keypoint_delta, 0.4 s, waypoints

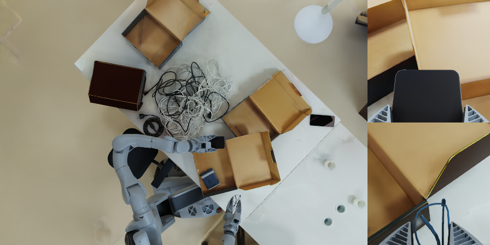R 303 1909 -480, 26 75 61, 92 0 -39, 40. L 171 1885 -109, 70 71 3, 4 1 -100, 77. Base. Camera 2033, -2 100 1, 100 2 0

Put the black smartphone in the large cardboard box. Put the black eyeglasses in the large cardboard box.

R480485593443506479412506532 L515520419482515518480517484 B500500500
